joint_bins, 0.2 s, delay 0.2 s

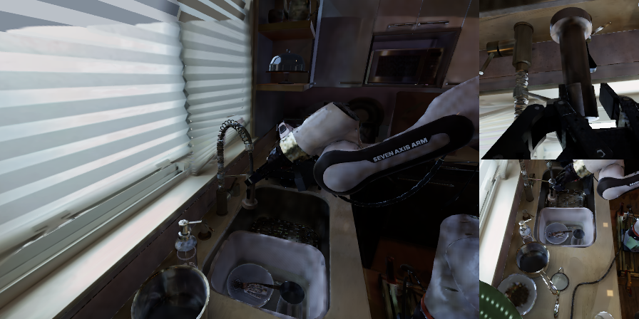R joints -6 -28 1 -150 -3 168 3, 549 -47 520, 70 -8 -71, 11 99 -1, 40. Camera 322 528 836, 40 -84 -37, -90 -43 0

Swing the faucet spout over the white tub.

127 130 131 130 127 129 131 115
